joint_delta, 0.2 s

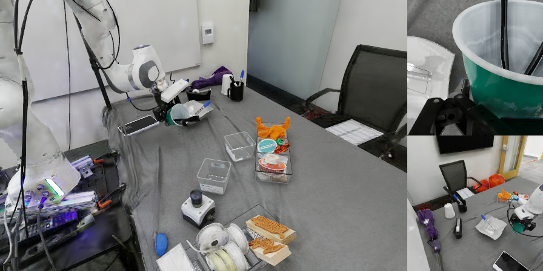R joints -3 16 15 -143 -38 168 -69, 482 147 96, 21 -1 -98, -88 -45 -18, 74. Camera 257 -727 611, 32 76 -57, 90 -44 -7

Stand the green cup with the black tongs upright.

R496487507492509486493499
